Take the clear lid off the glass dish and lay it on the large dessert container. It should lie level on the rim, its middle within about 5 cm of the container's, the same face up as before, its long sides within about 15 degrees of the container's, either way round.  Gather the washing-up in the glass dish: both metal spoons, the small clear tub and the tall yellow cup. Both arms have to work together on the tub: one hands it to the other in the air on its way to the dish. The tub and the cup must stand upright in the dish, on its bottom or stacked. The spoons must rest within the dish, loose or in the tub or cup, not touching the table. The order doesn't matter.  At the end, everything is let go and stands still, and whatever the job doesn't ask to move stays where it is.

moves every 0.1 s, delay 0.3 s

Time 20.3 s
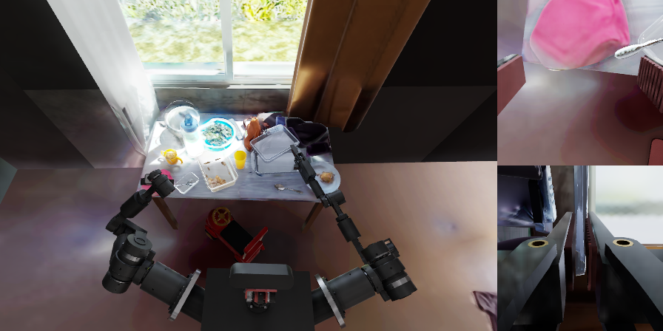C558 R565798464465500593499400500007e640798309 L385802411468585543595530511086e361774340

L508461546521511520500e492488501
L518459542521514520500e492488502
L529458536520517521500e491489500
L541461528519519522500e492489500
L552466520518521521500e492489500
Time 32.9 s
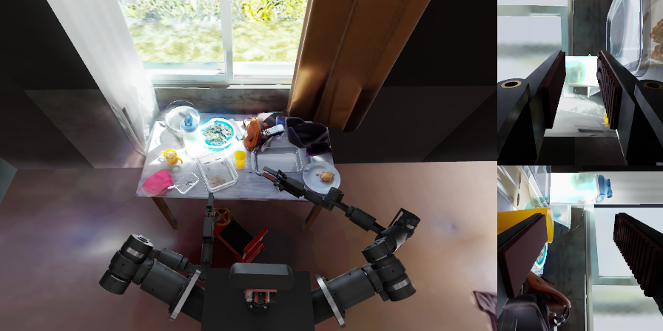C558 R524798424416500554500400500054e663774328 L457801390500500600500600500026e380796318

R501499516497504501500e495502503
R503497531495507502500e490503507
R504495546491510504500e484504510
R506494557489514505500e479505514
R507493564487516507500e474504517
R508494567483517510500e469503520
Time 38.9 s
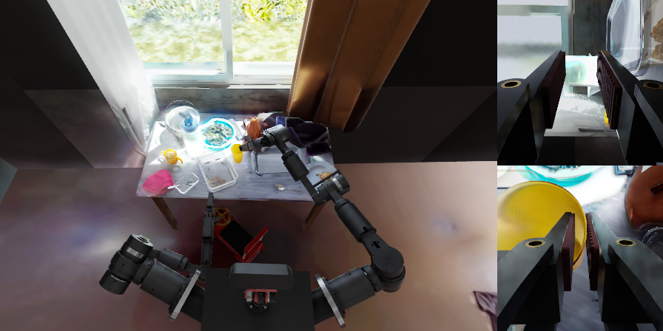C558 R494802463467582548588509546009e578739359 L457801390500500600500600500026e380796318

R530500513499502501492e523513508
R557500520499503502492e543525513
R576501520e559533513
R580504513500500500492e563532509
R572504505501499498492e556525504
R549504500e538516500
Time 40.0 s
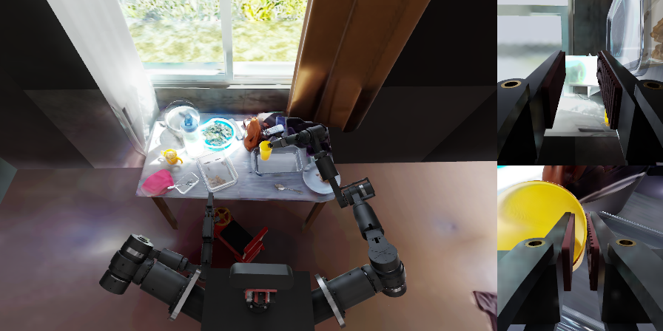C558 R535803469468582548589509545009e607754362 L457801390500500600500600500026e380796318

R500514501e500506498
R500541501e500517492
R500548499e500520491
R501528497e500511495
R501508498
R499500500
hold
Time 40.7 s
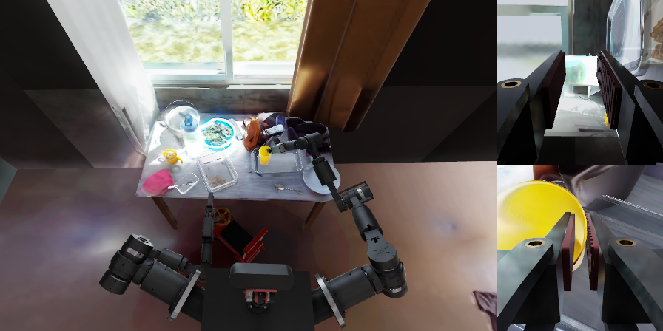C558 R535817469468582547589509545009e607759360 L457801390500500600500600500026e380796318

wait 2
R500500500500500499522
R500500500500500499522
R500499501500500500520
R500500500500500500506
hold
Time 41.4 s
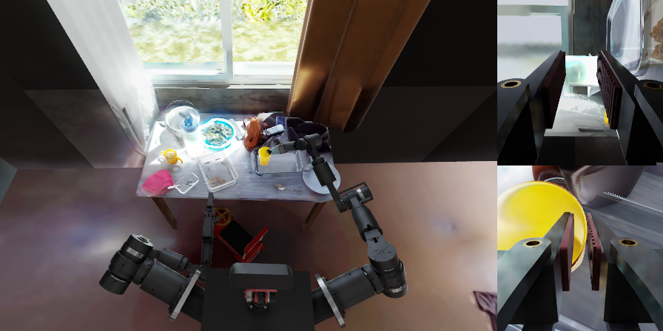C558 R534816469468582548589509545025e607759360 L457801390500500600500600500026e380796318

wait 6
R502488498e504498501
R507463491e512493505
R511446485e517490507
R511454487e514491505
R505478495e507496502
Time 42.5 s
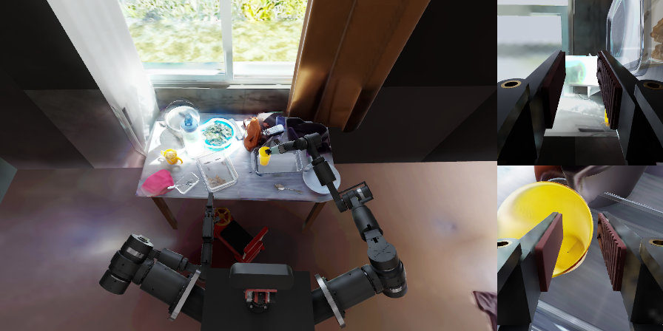C558 R535811467468582547589508545029e608758361 L457801390500500600500600500026e380796318

R501495500
hold
hold
hold
R502503497500498499500e503501500
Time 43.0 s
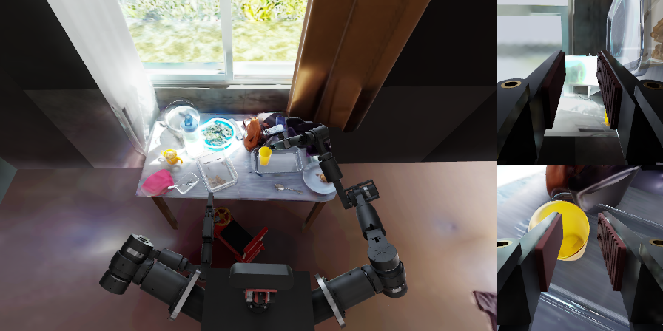C558 R538798464468582548589508545029e613756362 L457801390500500600500600500026e380796318

R507510489499493496500e509501500
R515519478498486491500e515502499
R521526468497481488500e521502499
R527531460496477487500e526502498
R532534453495473486500e530502497
R535534448494471487500e530501496
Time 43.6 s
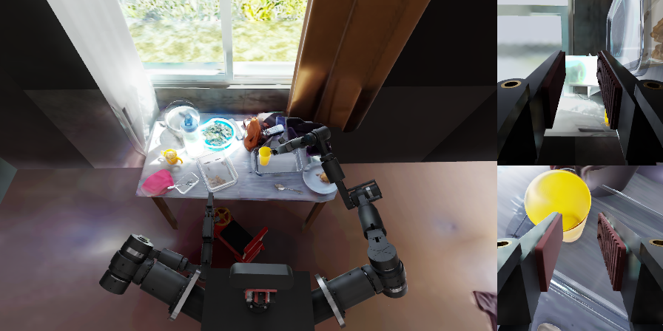C558 R542805455469586540579500562029e619756361 L457801390500500600500600500026e380796318

R536532446493472488500e529500495
R536528447492474489500e527498495
R533522453493477491500e523497496
R526516464494482494500e518498496
R516509478496490497500e511499497
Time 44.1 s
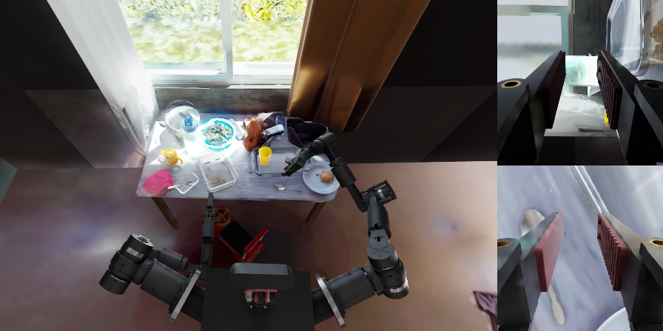C558 R558822428476596514535495594029e632757359 L457801390500500600500600500026e380796318

R506503492498497499500e505500499
hold
hold
hold
hold
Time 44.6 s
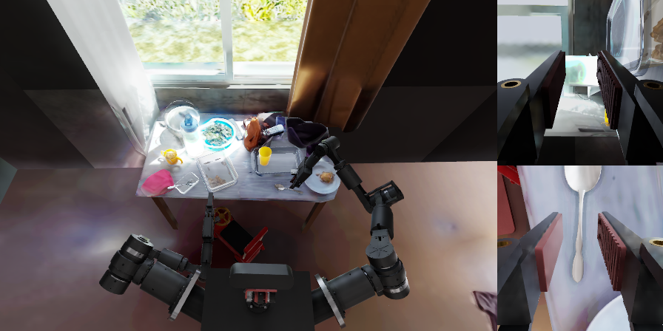C558 R566826417480598504518500598029e637756358 L457801390500500600500600500026e380796318

R498516501500502500500e499507497
R493544501500504500500e495520491
R493550499500504500500e494522490
R496527497e497512494
R499507497
hold
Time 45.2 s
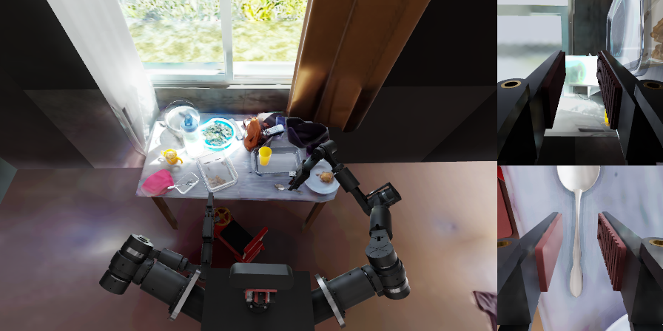C558 R564839417480598504521500598029e637760356 L457801390500500600500600500026e380796318

hold
hold
R500500501500500500471
R500500501500500500470
R500500500500500500481
R500500500500500500495
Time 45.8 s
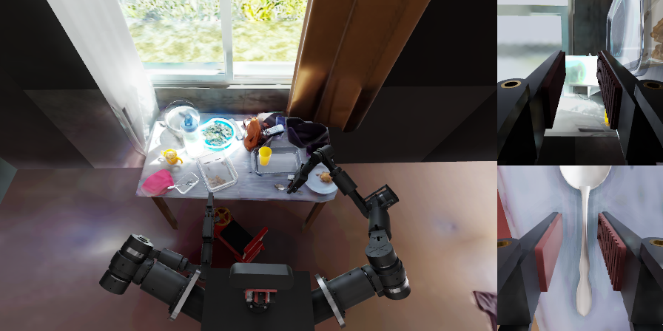C558 R564841417480598505522500598019e636762355 L457801390500500600500600500026e380796318

R500500500500500500495
R500500500500500500495
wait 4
R499481501e500492504
R499445501e501478512
R500436501e502474513
R500465501e501486507
R501491501
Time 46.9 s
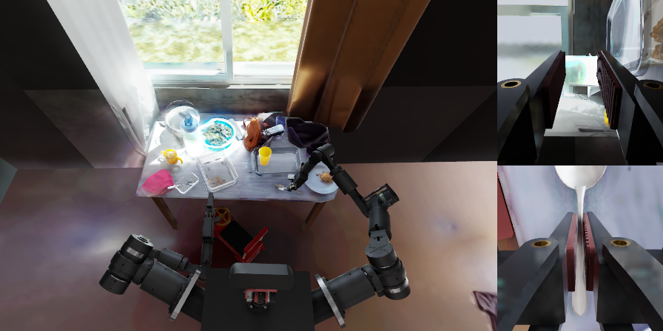C558 R563832417480598504522501597005e636760356 L457801390500500600500600500026e380796318

hold
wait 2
R497501507502498500495e498500501
R491503527506494501495e492498503
R487505548512490502495e487496504
R487506561515487501495e484495505
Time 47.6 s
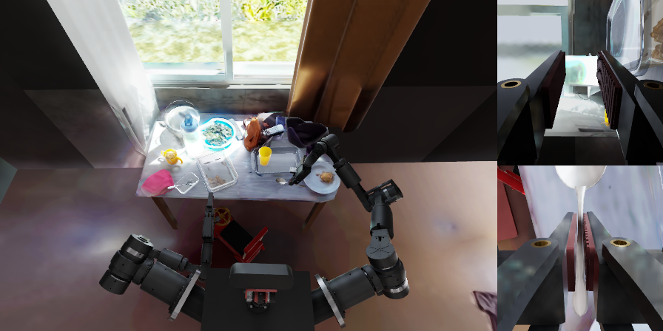C558 R563822418480598505521499598005e635754360 L457801390500500600500600500026e380796318

R490506562516486499495e482494506
R494504553514489498495e484495505
R498503533509493498495e490496503
R499501513503498499495e496498501
R499500503
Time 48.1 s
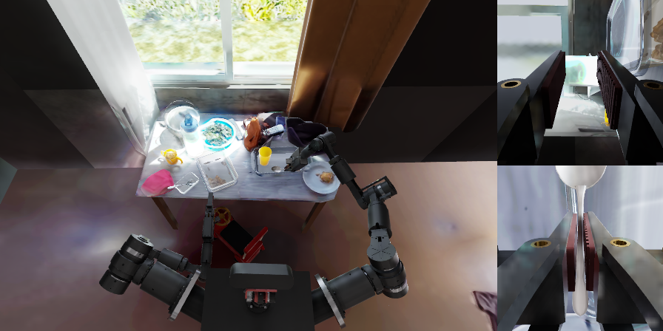C558 R559825447477594525497474596005e629752362 L457801390500500600500600500026e380796318

hold
hold
hold
hold
R497512505e494504499
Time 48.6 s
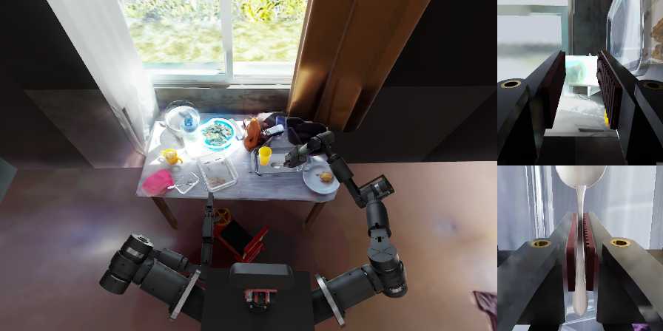C558 R559825450478594527495471596005e625752362 L457801390500500600500600500026e380796318

R490537512e480511498
R489544510e477512497
R493524503e489507498
R497506500
hold
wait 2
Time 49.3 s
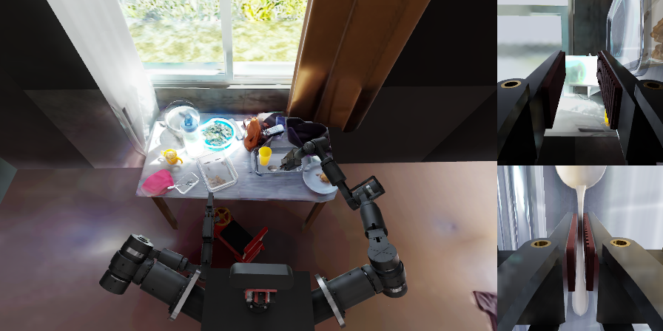C558 R556839454478594527495472596005e619755362 L457801390500500600500600500026e380796318

R500499500500500500521
R500499500501500500521
R500500500500500500518
R500501499500499500505
hold
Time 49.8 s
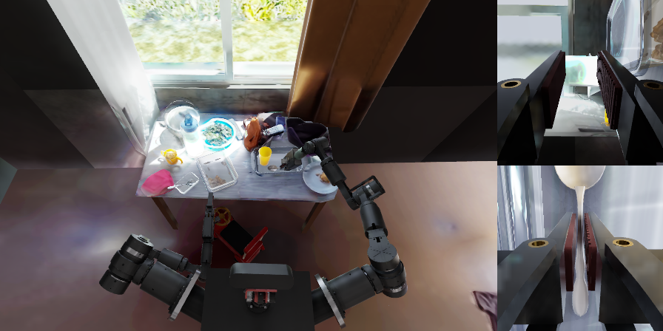C558 R555838454478594527494471595020e619755362 L457801390500500600500600500026e380796318

hold
hold
hold
hold
hold
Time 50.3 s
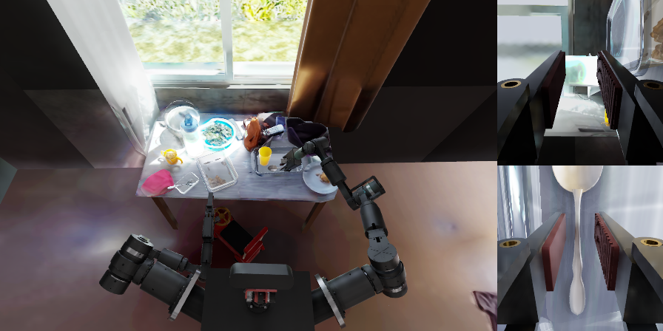C558 R555838454478593527494471595024e621753362 L457801390500500600500600500026e380796318

hold
R502483499e505495502
R507447494500501501500e518484506
R513424487e528475507
R513436488501499499500e523478505
R508470495e510489503
R502493500
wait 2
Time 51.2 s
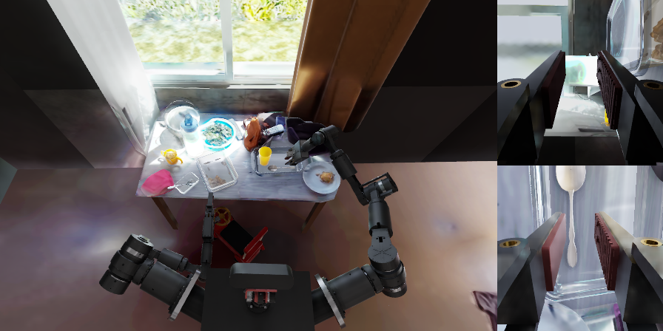C558 R560813449478593528494470595024e629747364 L457801390500500600500600500026e380796318

hold
L496500504500499500500e500500501
L486499515499495501500e501499504
L473497529497489501500e503498509
L459496540496484501500e505497513
L447495546494480500500e505495517
L438496547491477499500e505494519
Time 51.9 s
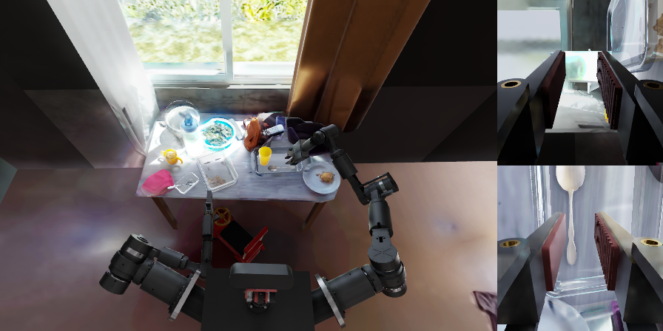C558 R560813449478593528494470595024e629747364 L451801396492502600499600498026e380795320

L431497545489476496500e506493521
L428500538487475493500e505492522
L432504529484476491500e507491522
L438510519481478488500e507491522
L450514510481480484500e507491521
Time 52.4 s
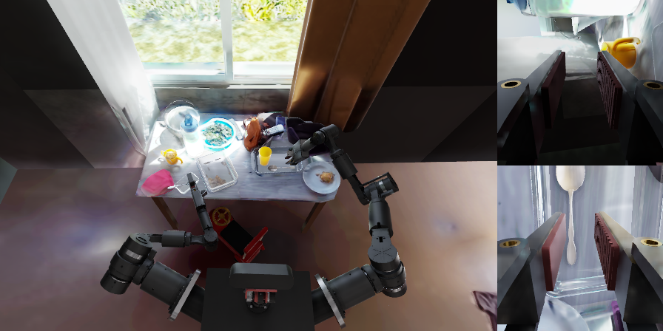C558 R560813449478593528494470595024e629747364 L418800420453520586506598480026e383792330

L463517503481483482500e508491520
L476518497481488480500e507491518
L489517494482491479500e506492515
L499514492484494479500e507493514
L507511493487497481500e506494512
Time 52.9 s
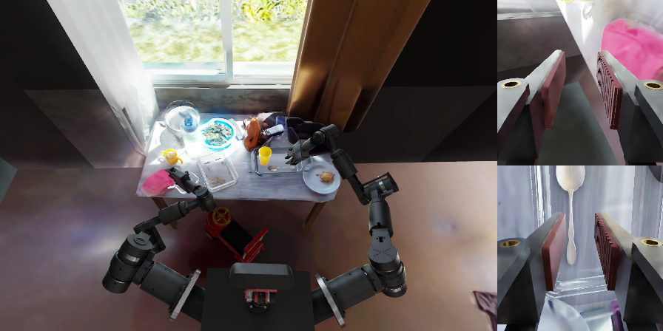C558 R560813449478593528494470595024e629747364 L394808425441561553540579453026e387787340

L510508494490498484500e505495509
L511504495493500488500e504496507
L507502497496500493500e503498504
L503501499499500497500e501499501
hold
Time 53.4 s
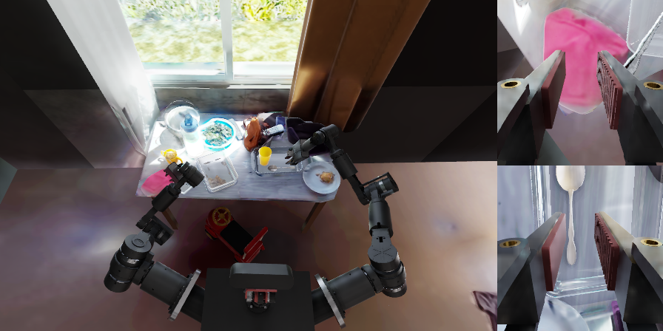C558 R560813449478593528494470595024e629747364 L396814422461587532562550440026e390784345

hold
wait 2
L499503500498500498500e499499501
L498511500495501492500e495500500
L497519501493501485500e489500497
L499522502493501478500e485501496
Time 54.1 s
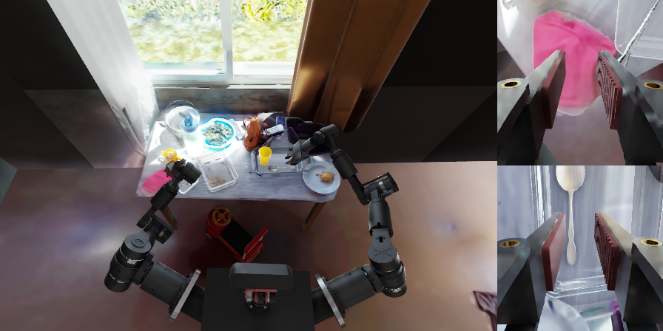C558 R560813449478593528494470595024e629747364 L397815421465589530564546439026e389784346

L503519504494502472500e483501495
L507511507496501469500e483501495
L511501510500501469500e484500495
L511492512503500471500e486501494
L507488512504499477500e490501495
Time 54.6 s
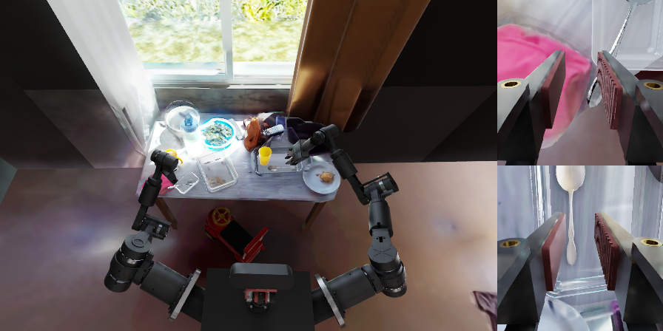C558 R560813449478593528494470595024e629747364 L399824423506598518572509431026e383784344

L503490509503499486500e494501497
L501495503502499495500e498500499
hold
hold
hold
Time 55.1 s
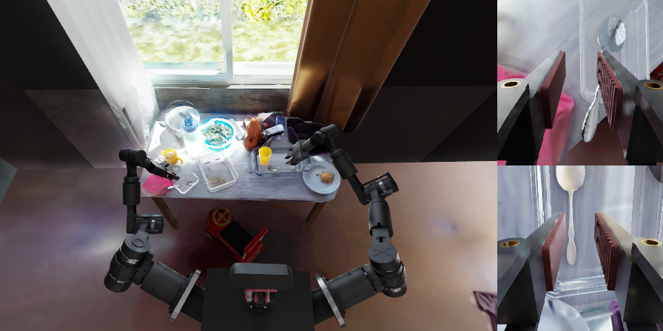C558 R560813449478593528494470595024e629747364 L403821427538590522571487431026e379785343

hold
L509516507e506504498
L524545516499498499500e517512493
L528552515e519514491
L516528505e510508494
L505507499
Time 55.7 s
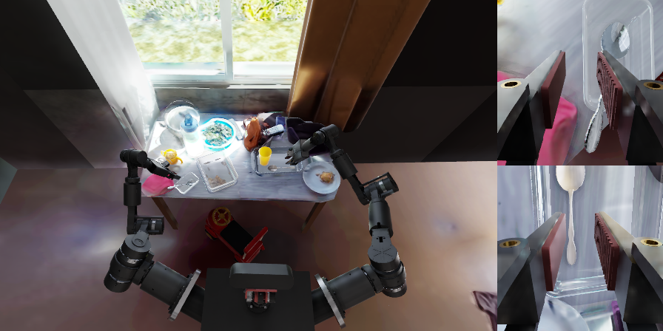C558 R560813449478593528494470595024e629747364 L407828431538589524572487432026e380786342

hold
hold
hold
L500500500500500501473
L500500500500500501473
L500500500500500500483
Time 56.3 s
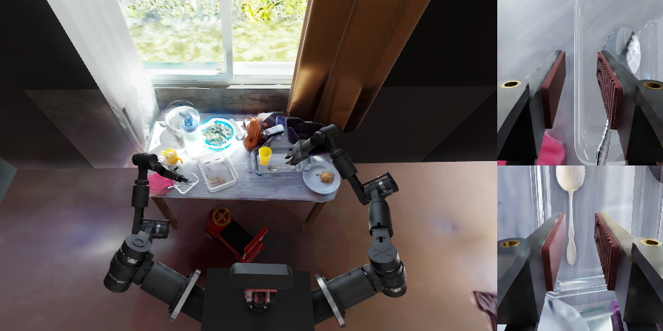C558 R560813449478593528494470595024e629747364 L412836432539590522572486432026e384789340

hold
hold
hold
hold
hold
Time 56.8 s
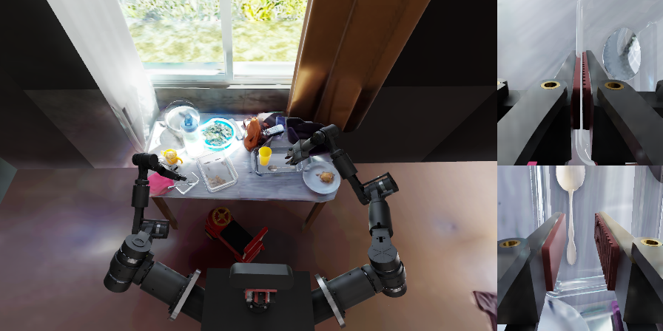C558 R560813449478593528494470595024e629747364 L411836432538590522572486432001e384786343

hold
hold
L500480504e499493509
L496437509e496475530
L491405509e493460542
L491419507e494464534
L495462504e497483515
L499490501
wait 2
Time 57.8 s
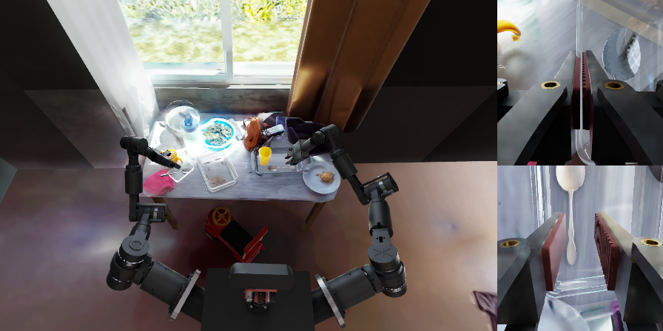C558 R560813449478593528494470595024e629747364 L408804435538590523573487433001e382776353

hold
R497498499500501501500e498501500
R488494497499504502500e493502500
R478489495498508504500e484503501
R467484492497511507500e478505501
R460479490496514508500e472506500
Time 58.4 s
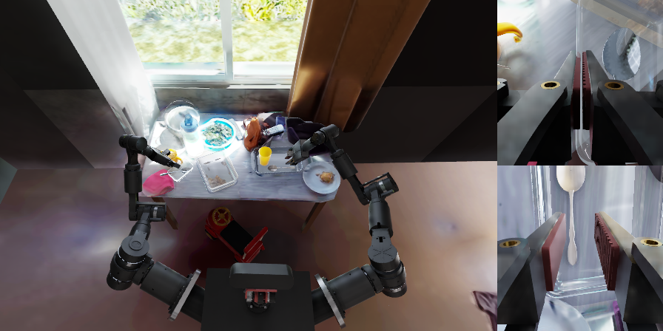C558 R558813449478594527498471596024e627747364 L408805435538590523573487433001e382775354

R457476487494517509500e466506500
R455473484493519510500e463506498
R455472482492520511500e462505497
R457472481492520511500e462504495
R461474480491520510500e463503494
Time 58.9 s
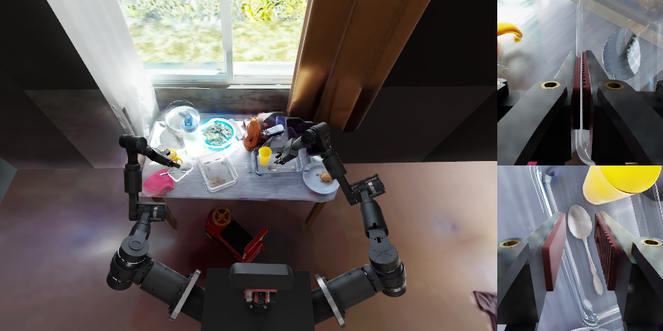C558 R539802443472592527531483593024e613750364 L408805435538590523573487432001e382775354

R466476480490519509500e465501493
R471479481491517508500e469501493
R477483483492514507500e475501493
R483488487494510505500e482501494
R490493492497506503500e490500497
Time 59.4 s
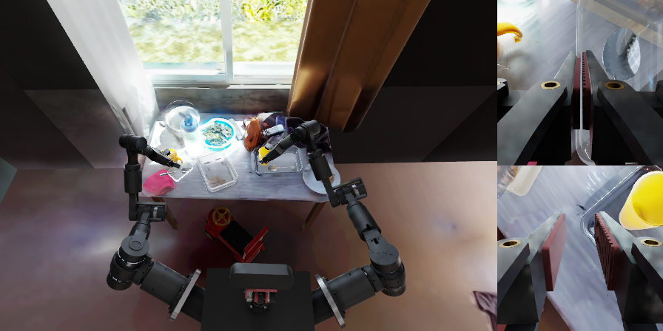C558 R520789434465590524566506575024e596751362 L408805435538590523573487432001e382775354

R496497497e496500499
hold
hold
hold
hold
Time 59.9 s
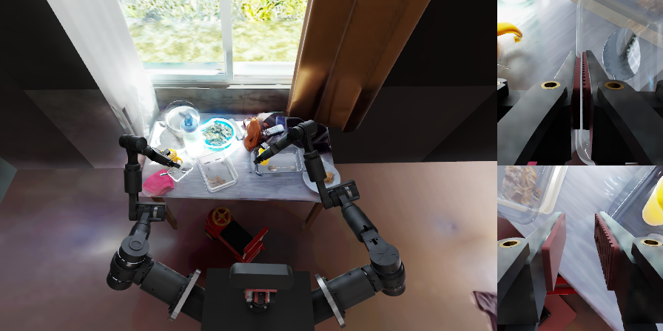C558 R515786431462590523572514568024e590752360 L408805435538590523573487432001e385775355

L518502504e510501503
L565506512498501498499e536500511
L620505516497503498499e567496518
L657497511498504499499e587489517
L600495503500504500499e555491509
L597489495502505501499e553488504
L612483492503503502499e563483502
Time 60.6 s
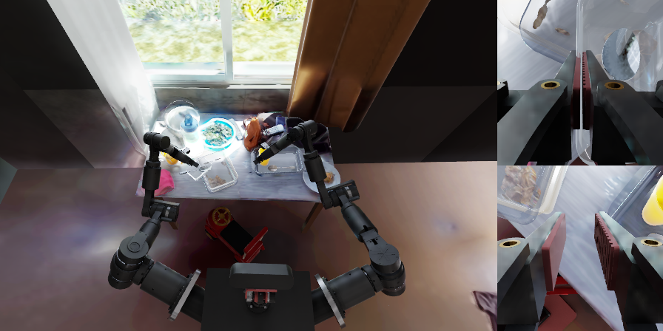C558 R515786431462590523572514568024e590752360 L450806438540590519572482433001e402773358

L595483487504506501499e552485499
L541490493502504501499e523493499
L508498499
hold
hold
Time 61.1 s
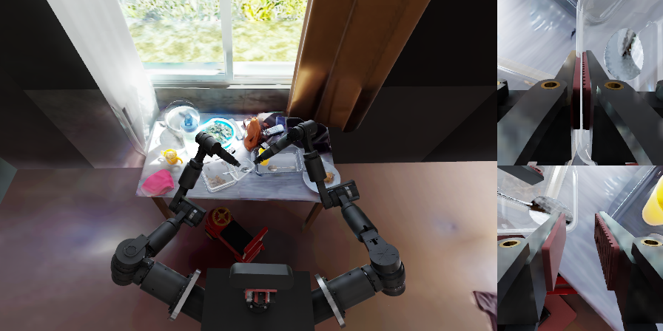C558 R515786431462590523573514568024e590752360 L492800434540590520567486427001e428768359

hold
R492515504e497503497
R478545509499499501500e491511491
R477553507e490513490
R488529502e494507494
R497508499
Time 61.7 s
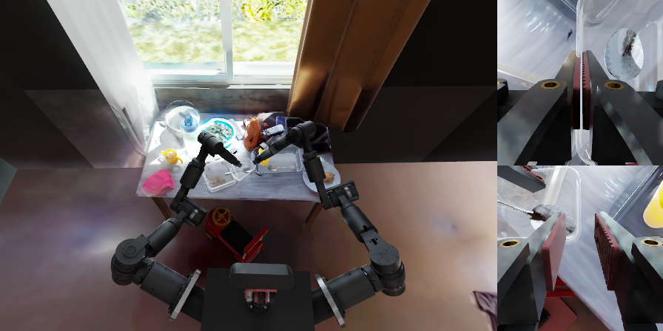C558 R511793433461589523572514568024e589753360 L492800434540590520567486427001e429767359

hold
hold
hold
R499499500500500500476
R499500500500500500476
R500500500500500500486
